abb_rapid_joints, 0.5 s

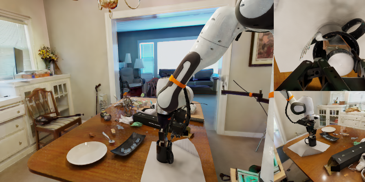R joints -14 2 -6 -147 1 152 -28, 424 -155 102, 0 0 -100, -11 99 0, 44. Camera 196 554 535, 47 -86 -20, -88 -47 -2
MoveAbsJ [-13.9,1.9,-6.2,-147.5,1.5,151.7,-27.7], vmax, fine, tool0;
g_MoveTo 43.8;

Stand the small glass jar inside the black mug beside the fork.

MoveAbsJ [-14.0,2.1,-6.1,-146.9,1.7,151.3,-28.5], vmax, fine, tool0;
g_MoveTo 3.2;
